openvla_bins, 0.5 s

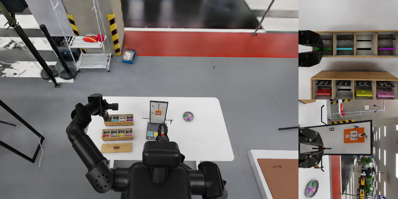R 99 187 1225, 7 -73 68, 100 7 -3, 10. L -348 163 1385, 3 56 83, 3 83 -56, 5. Camera 1324, 0 -57 -82

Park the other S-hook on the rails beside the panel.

149 130 161 128 129 128 0 127 130 134 128 124 131 45
